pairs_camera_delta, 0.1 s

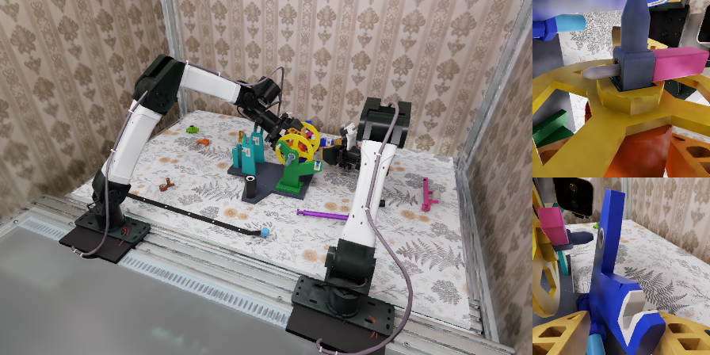R 193 -97 1017, -76 -29 59, 65 -44 62, 39. L 94 -102 953, 79 62 -2, 49 -64 -59, 51. Camera 598, 0 -82 -58

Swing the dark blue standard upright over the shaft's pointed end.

R: position x=+0 y=-8 z=-7 rotation rx=+5.4 ry=+1.5 rz=-2.0 | L: position x=+0 y=+0 z=+0 rotation rx=+0.0 ry=+0.0 rz=+0.0 grip=-11
